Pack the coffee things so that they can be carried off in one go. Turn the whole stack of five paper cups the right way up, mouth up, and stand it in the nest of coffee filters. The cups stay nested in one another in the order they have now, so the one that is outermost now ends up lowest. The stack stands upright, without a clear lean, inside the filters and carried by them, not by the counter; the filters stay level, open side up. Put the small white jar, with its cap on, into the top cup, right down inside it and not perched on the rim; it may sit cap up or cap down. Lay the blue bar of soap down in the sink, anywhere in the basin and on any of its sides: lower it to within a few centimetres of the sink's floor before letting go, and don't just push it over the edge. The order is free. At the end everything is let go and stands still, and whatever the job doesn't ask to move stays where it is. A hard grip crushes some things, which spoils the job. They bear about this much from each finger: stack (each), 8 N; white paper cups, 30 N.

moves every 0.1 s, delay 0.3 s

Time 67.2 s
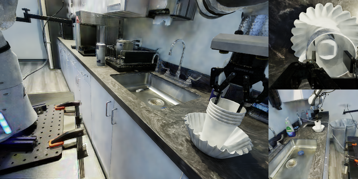C524 R571545332500600500435500576052e459438350

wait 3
R499498500
R499495500
R499487500
R499480500
R500467499
R500458498
R500455497498500500535
R499456496498500500535
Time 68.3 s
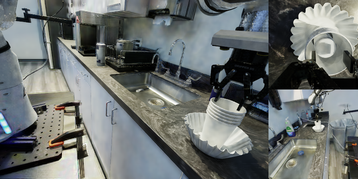C524 R570542333500600501435499576052e458437350

R499467496498501500532
R500476496497501500523
R500488496497502501514
R500495496496502501505
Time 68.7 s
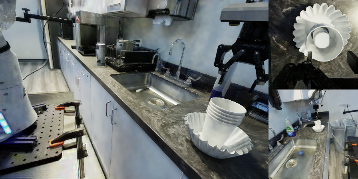C524 R570530333500600503434498575069e455434348

R501499496496502501500
R501500496496502501500
R501500496497502500500
R502500496497502500500
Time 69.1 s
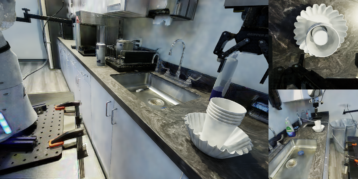C524 R570525333500600503434498575087e453433347

R502500497497502500500
R502500498
R502500499
R502501499
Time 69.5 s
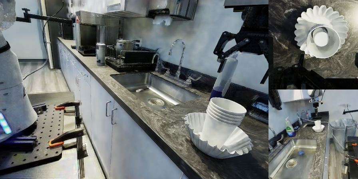C524 R570525332500600502435498576087e453433348

R502501499
R502502499
R502502499
hold
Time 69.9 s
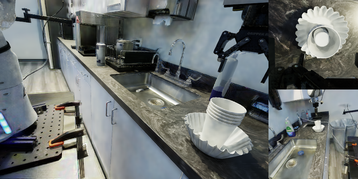C524 R570525332500600500435500576087e453433348

hold
hold
hold
hold
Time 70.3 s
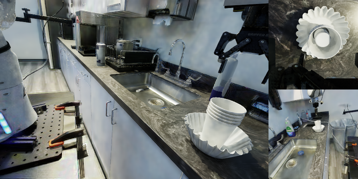C524 R570525332500600500435500576087e454434348

hold
hold
hold
hold
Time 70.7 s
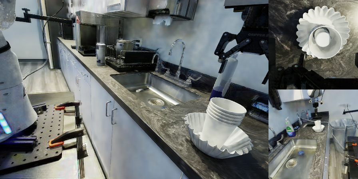C524 R570525332500600500435500576087e454434348

hold
hold
hold
hold
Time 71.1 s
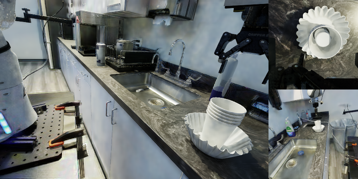C524 R570525332500600500435500576087e454434348

hold
hold
hold
